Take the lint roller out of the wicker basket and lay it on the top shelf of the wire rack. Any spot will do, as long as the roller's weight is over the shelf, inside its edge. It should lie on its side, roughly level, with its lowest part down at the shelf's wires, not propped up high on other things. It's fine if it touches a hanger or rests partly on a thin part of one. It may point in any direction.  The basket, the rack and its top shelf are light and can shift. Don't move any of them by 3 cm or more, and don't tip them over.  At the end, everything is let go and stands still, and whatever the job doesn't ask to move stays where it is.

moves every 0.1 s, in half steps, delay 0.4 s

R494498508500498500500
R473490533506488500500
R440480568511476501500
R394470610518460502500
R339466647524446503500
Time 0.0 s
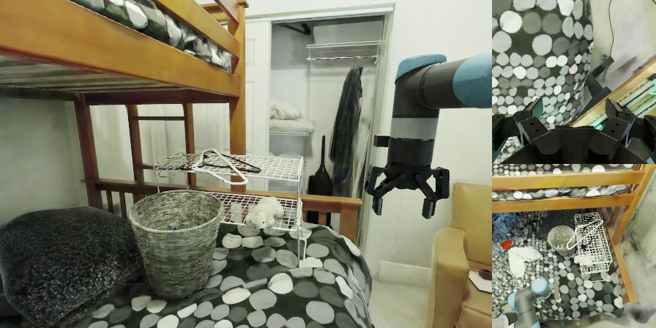C512 R579553368500600499598499480085

R278468672529432506500
R309478638524444505500
R261488639528438507500
R316496595521454505500
R258506596525444507500
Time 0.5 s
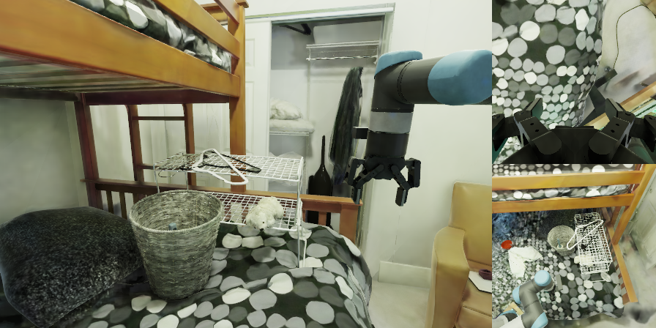C512 R565549383499600507600501498085

R200522586529436508500
R248522564522446507500
R199538547525440510500
R275534523520456507500
R236546504522450510500
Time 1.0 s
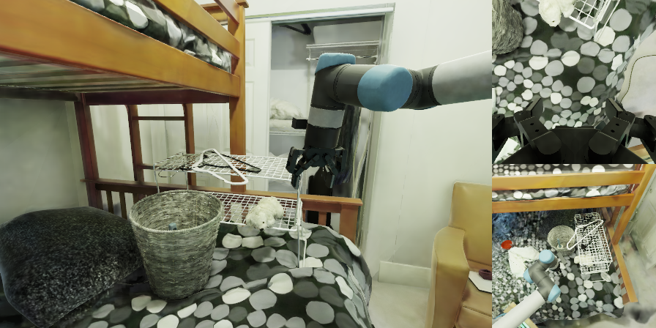C512 R532547401491598519596503528085

R302538496517462506500
R267550479518456508500
R257558462518454508500
R305550464514464506500
R317552456512466508500
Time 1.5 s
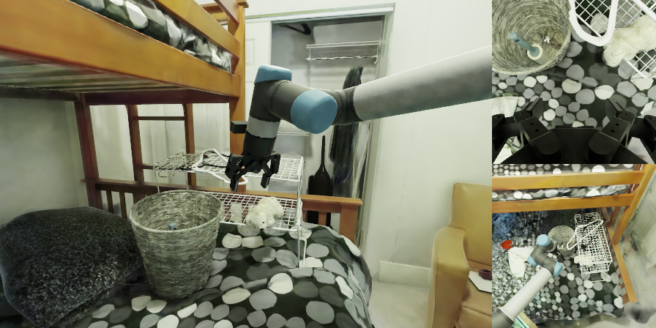C512 R497551407482595527586502551085

R359542461511474506500
R402532470507482505500
R439522480504488502500
R467514487501494501500
R485510492
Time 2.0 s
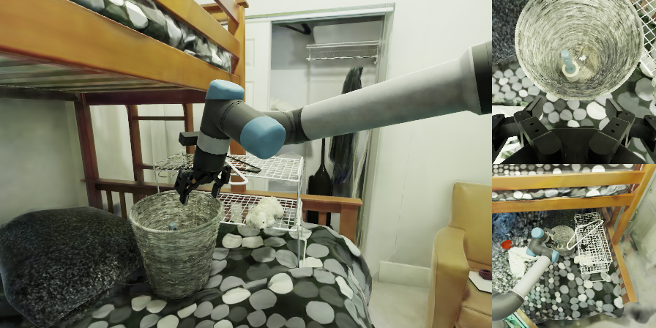C512 R465558403472591530574501567085

R493508495
R496506496
R497506497
R499506499
hold
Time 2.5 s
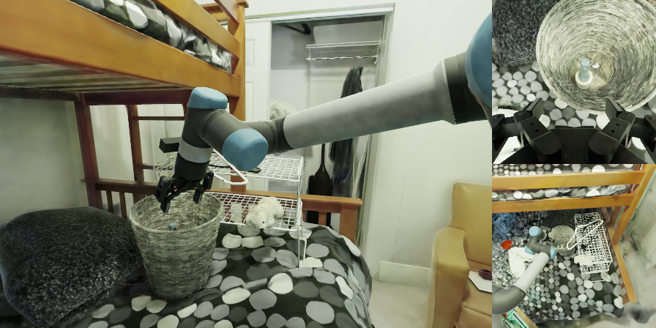C512 R456561400469590530570500572085

hold
hold
hold
hold
R497502506499502499500
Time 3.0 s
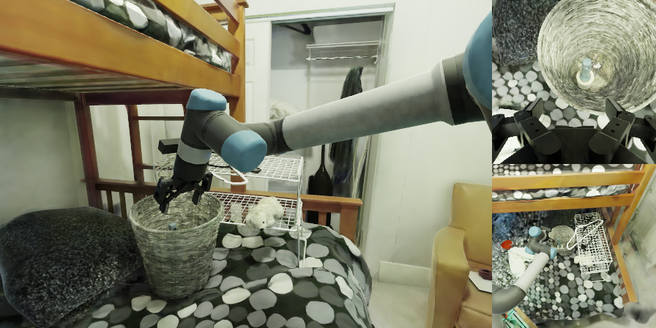C512 R455562400469590530570500572085

R485510522495504494500
R469522547491510487500
R454536571485516481500
R445552591480520475500
R443566601477524472500
R450576600477526469500
R460578590477524469500
R474572575480522472500
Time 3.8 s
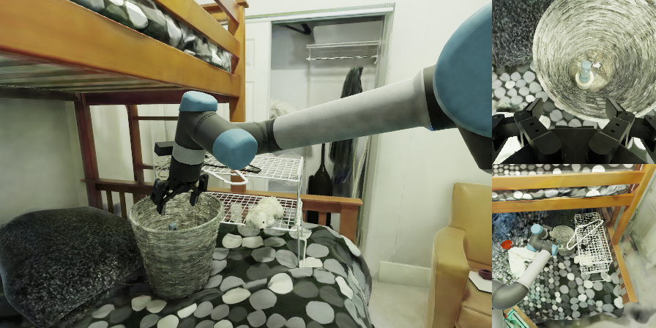C512 R451565405475593527572500569085

R485558554485518478500
R493538536489512485500
R499522523495508491500
R502510514497504494500
R504504510
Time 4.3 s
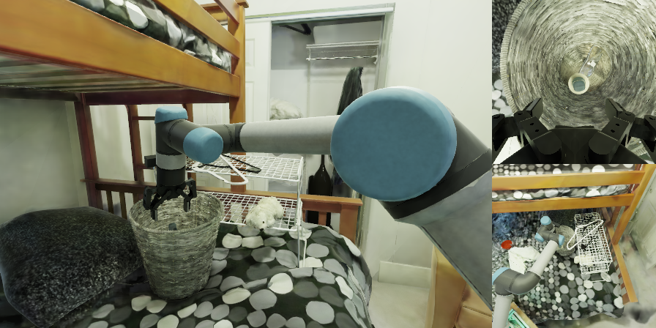C512 R444576418492598517580496560085

R504500507
R504500507
R504498507
R503498506
R501498504
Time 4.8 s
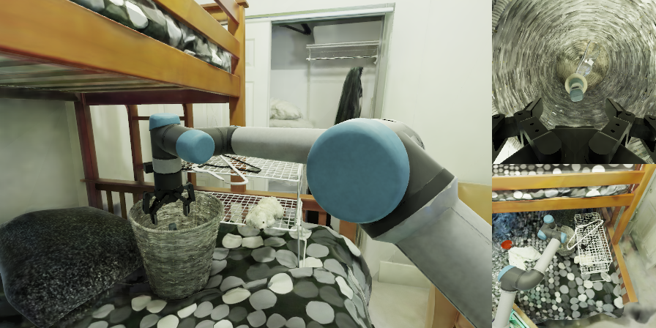C512 R443579420496599515581494558085

hold
hold
hold
hold
R497512500494500497479
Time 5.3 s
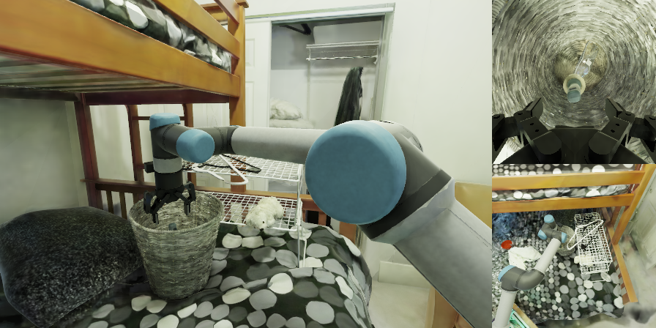C512 R444579421497599515581494558085

R497524503489502494479
R496534504485502489479
R495542507481502488490
R495540507482502486495
R497542506486502491500
R500544503492500494500
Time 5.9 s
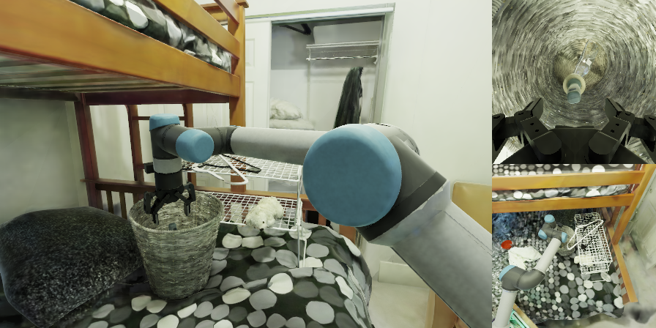C512 R443580421499599513581494558070

R501546501494500497500
R501548501
R501550501
R500542500
R501540499
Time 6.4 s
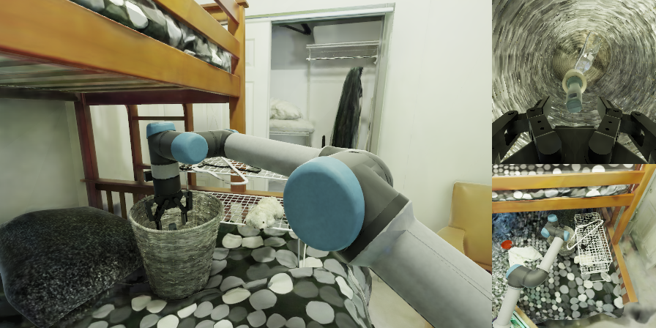C512 R443587422504600506582493557065

R501536499
R501530499
R501524499
R501516499
R501510499
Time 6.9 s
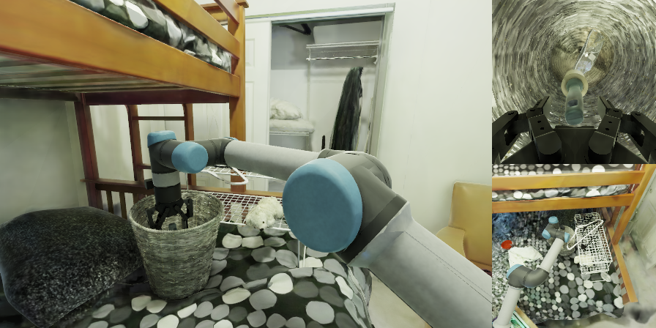C512 R443593423504600505582494557065

R501506499500500500460
R500502500500500500460
R499500499500500500460
hold
R499498499500500500460
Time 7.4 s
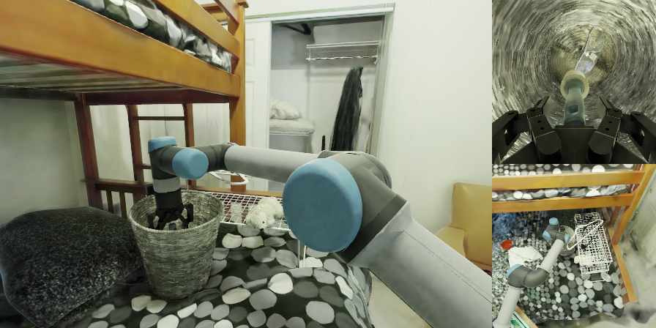C512 R443596423504600505582494557065

R499498499500500500466
R499498499500500500475
R499498499500500500475
R500498500500500500475
hold
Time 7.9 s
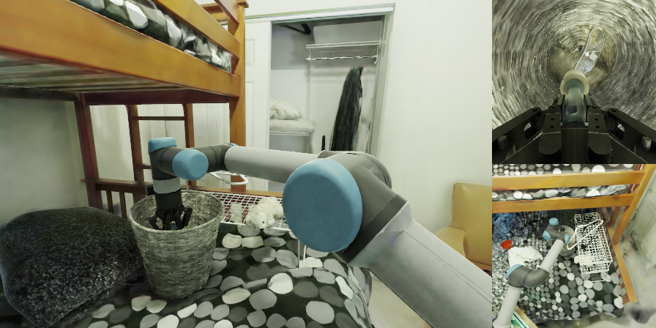C512 R443596423504600505582494557025

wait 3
R502490496501500501490
R503478494503500503490
R505466493504500504490
R505458490507500505490
R506452489507500505490
R508450488507500505490
R508448488507500505490
R506458489506500503490
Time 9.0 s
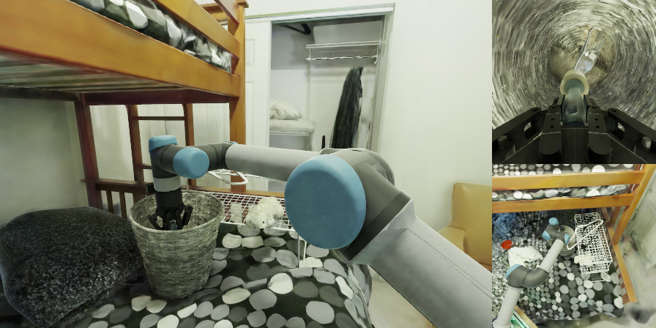C512 R444594422503600506582494557025

R509460486508500506490
R509460483510500508490
R514460479514500509490
R514458477515500511490
R515458475515500511490
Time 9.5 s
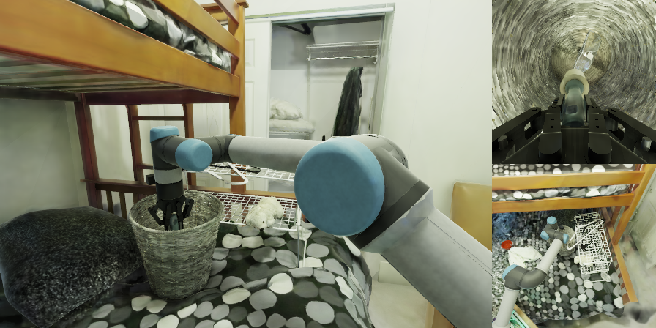C512 R445587421501600509582494557025

R517456474515500511490
R515460475514500509490
R515460478515500511490
R514458479518500511490
R512456481519500512490
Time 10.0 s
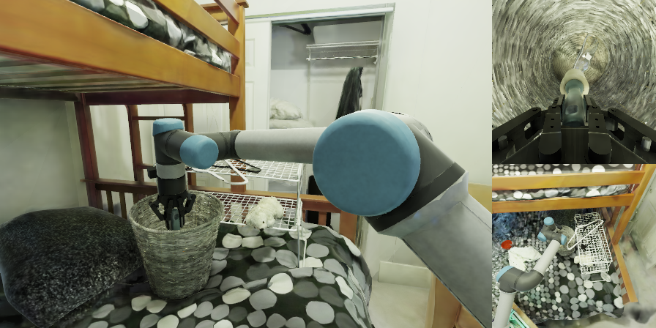C512 R447581418496599516582494557025

R512454481519500512490
R512452481521500514490
R511458482516500512490
R509458483516500512490
R508456485518500514490
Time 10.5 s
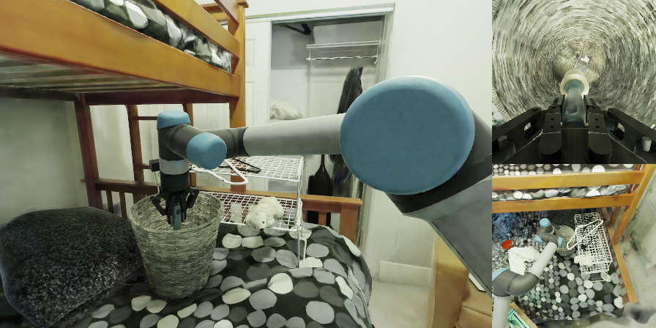C512 R449575415491597524583494556025

R506454486519500512490
R506452486521500514490
R506452486521500514490
R506452486522500515490
R506450486522500515490
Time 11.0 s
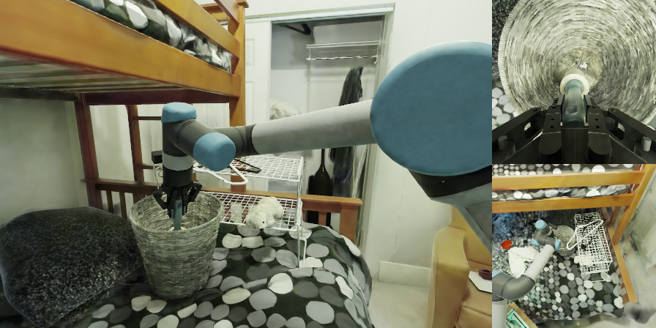C512 R450569413484593532583495555025

R505450487523500517490
R506448489525500515490
R505456490521500514490
R505456490522500515490
R505454490522500515490
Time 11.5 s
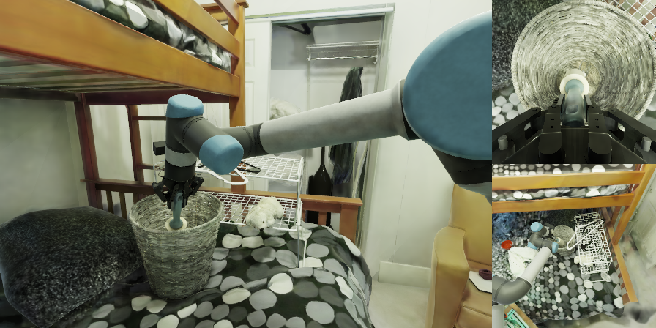C512 R450562412478588542583495555025

R505452490523500517490
R503450489526500517490
R503448489527500518490
R503448489529500520490
R503448489529500520490
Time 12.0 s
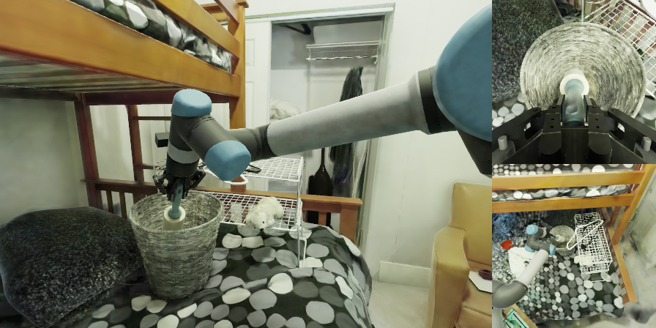C512 R451555411471580552584495554025

R505452490527500518490
R503452492527500518490
R503452492529500520490
R503450492530500521490
R503458492525500518490
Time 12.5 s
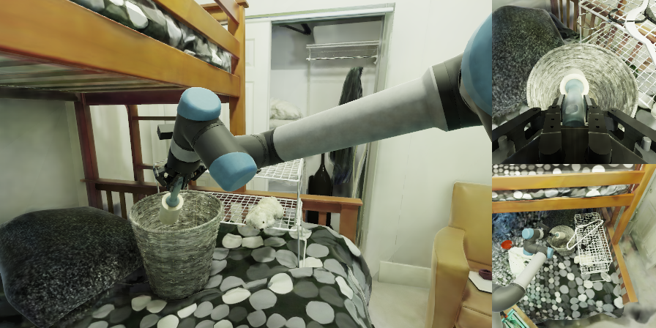C512 R451548409464569563584496553025

R503456492527502518490
R502454490529502520490
R500452492530502521490
R500452492534500523490
R500454492536500524490
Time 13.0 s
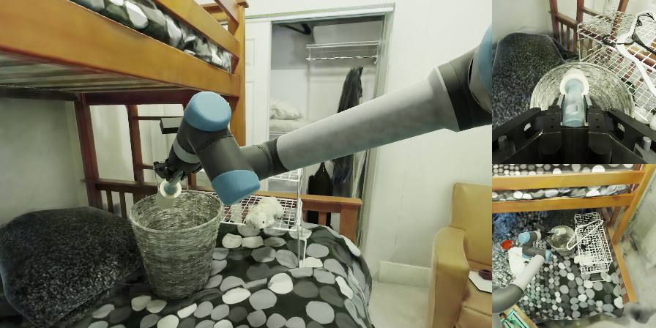C512 R451541409457556571585497553025

R499458493534500523490
R500458492536500524490
R500458492537500526490
R502464493533500521490
R502464493536502524490
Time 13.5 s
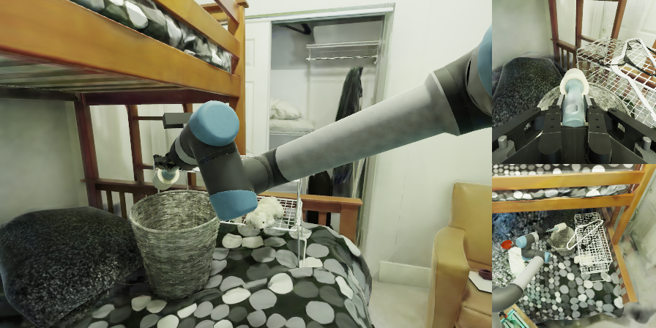C512 R451534408453539579585498552025

R500462492537502526490
R500468492533502521490
R500476494525500515490
R500486494515500511490
R500494497508500506490
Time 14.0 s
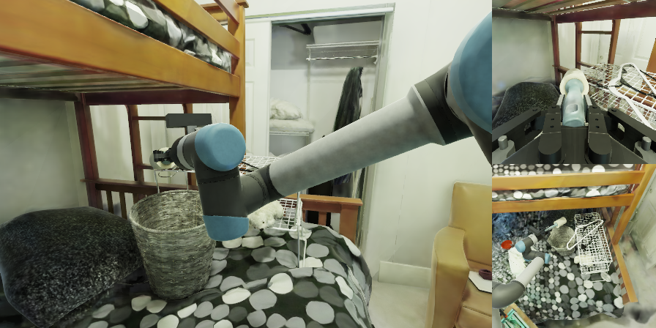C512 R451527407449515585586500552025

hold
hold
hold
hold
hold
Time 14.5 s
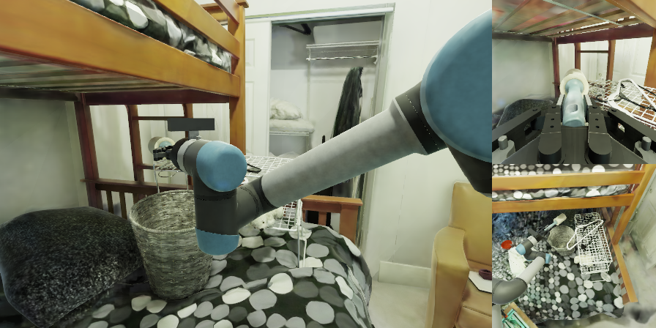C512 R451523407448503586586501552025

hold
hold
hold
R518500516499502499490
R566500561499506499490
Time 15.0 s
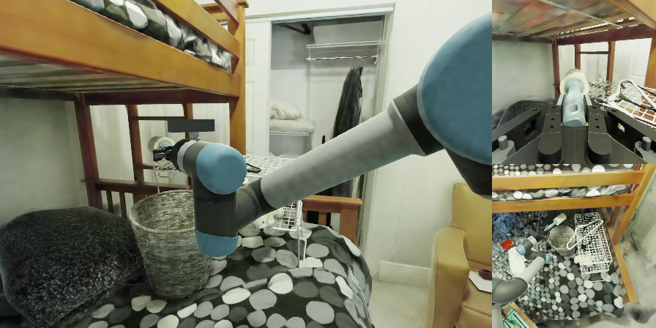C512 R451524406449502586586501551025

R642502617499514499490
R728502671499520499490
R704502647499518499490
R763504661499522499490
R704502614499518499490
R758504620499522499490
R700502586500516500490
R746506587500520500490
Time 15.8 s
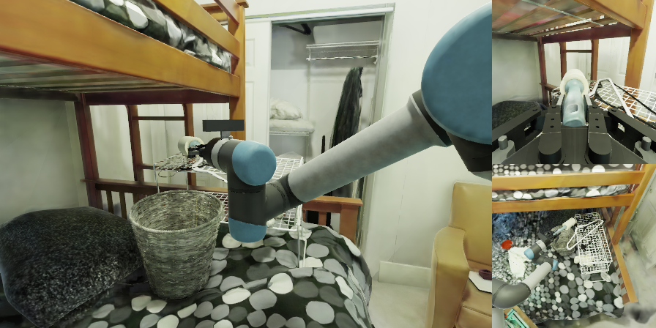C512 R471524423454504589589500546025

R768510575500522500490
R720508554500518500490
R712508540499518499490
R667506524497514500490
R618504514500510500490
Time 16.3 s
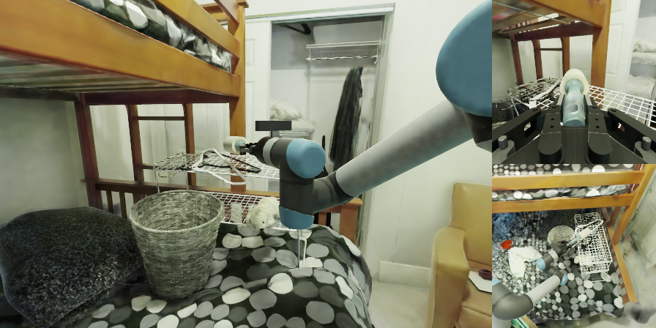C512 R509526441464504593593500536025

R576502506500506500490
R542500502
R521498500
R513496499
R509496498
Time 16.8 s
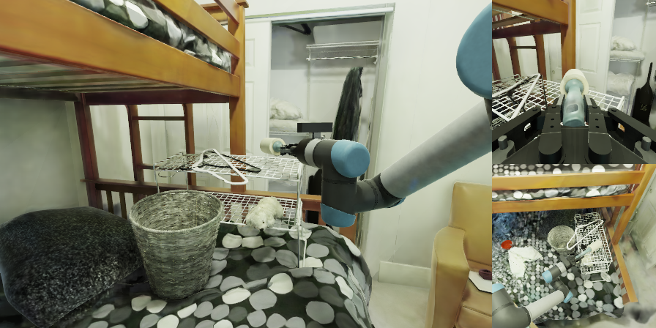C512 R535527447472505596596500528025

R506496497
R504498499
hold
hold
hold
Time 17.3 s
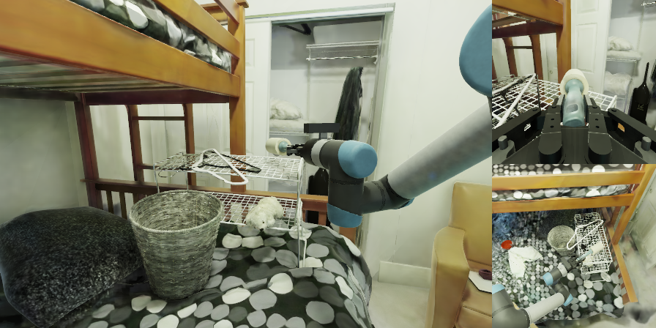C512 R537527447472505596596500528025

hold
R497512503501500501490
R494522505504500502490
R494532508506500503490
R494540508507500502490
R492540510508500503490
R494540508507500502490
R494534508506500503490
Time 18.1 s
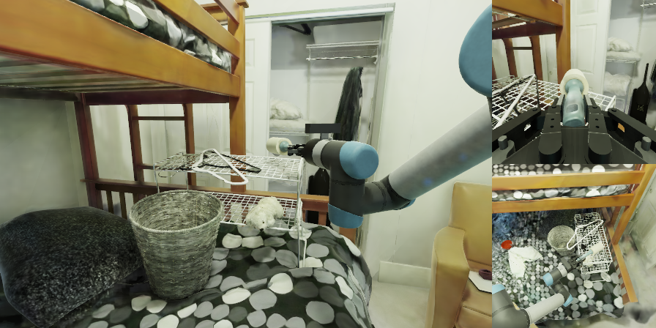C512 R538528447472504596596500528025

R493532507506500503490
R493528507
R493526507504500502490
R494524505504500502490
R494522505
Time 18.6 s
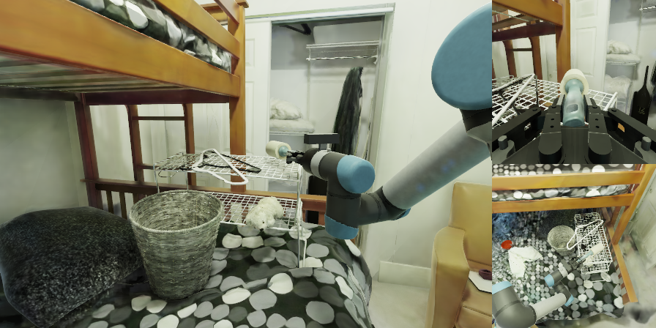C512 R537533448473500596596500527025

R494520505504500502490
R494520505
R494518505
R494516505503500500490
R496516504
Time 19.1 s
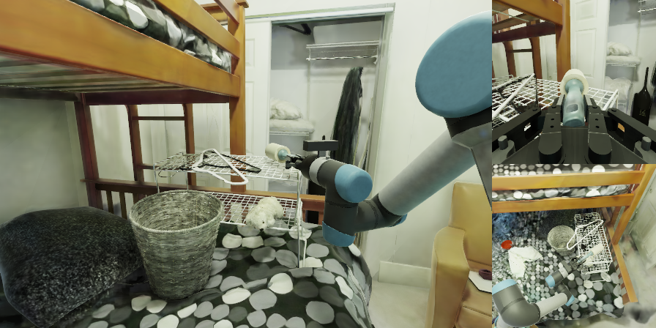C512 R537536449473497596596500527025

R496514504503500500490
R494514503
R494512503
R494512503503500500490
R496510504
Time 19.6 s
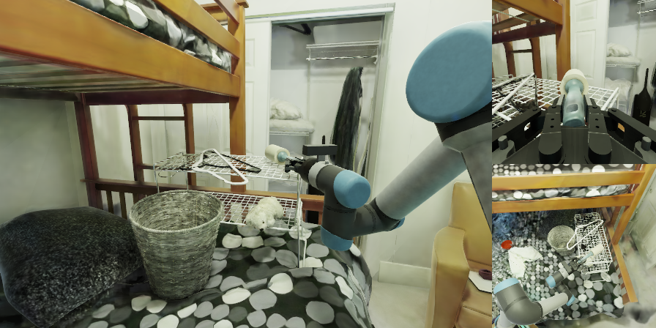C512 R537539449473496596596500527025

R496510504
R496510504
R496512504501500501490
R496512504
R494512503
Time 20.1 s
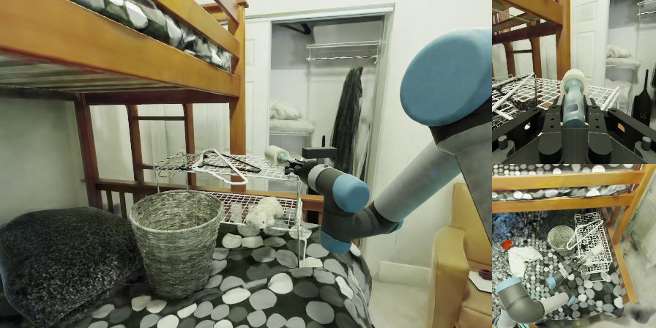C512 R537540450473494596596500527025

R494512503
R496510501
R496508501
R496506501
R496506501
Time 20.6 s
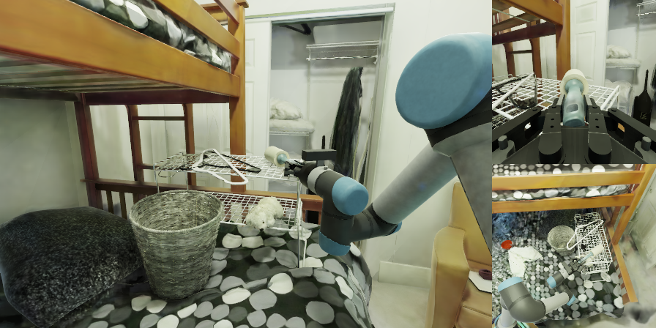C512 R537541450473494596596500527025

R496506501
R496506501
R497504503
hold
hold
hold
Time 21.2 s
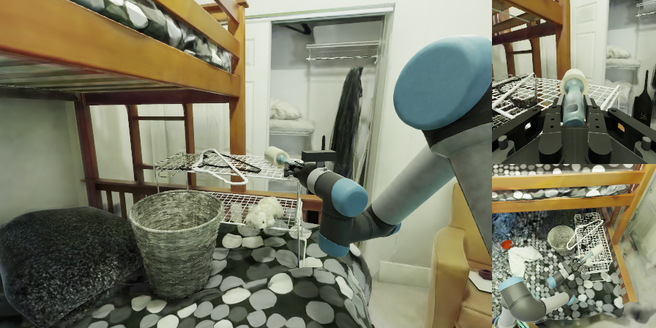C512 R536542450473493596596500527025

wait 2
R501500499503500500535
R501500499503500500535
R501500499503500500535
R500498500501500501535
R500498500500500500526
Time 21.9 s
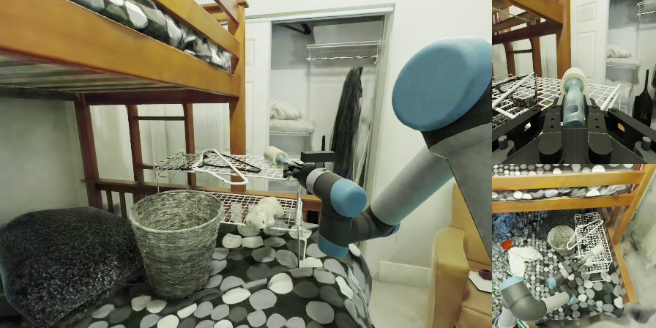C512 R536542450473494596596501527025

R500498500500500500511
hold
hold
hold
hold
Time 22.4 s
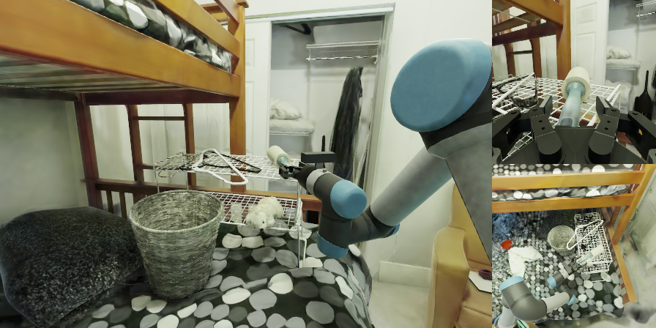C512 R536542450473493596596500527060

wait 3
R503492489
R507486480
R508480471
R510478464
R510478461
R509482468
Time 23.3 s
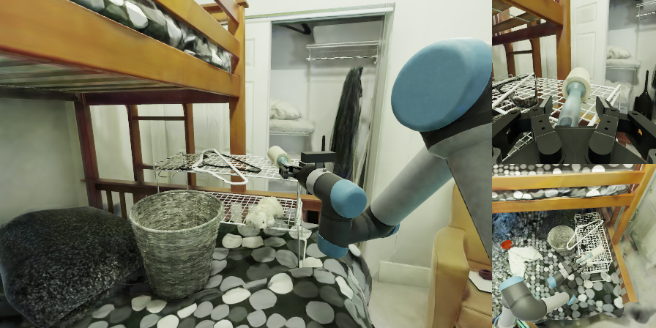C512 R536542450473493596596500527060

R507480469
R507476472
R508472471
R507468469
R509466468
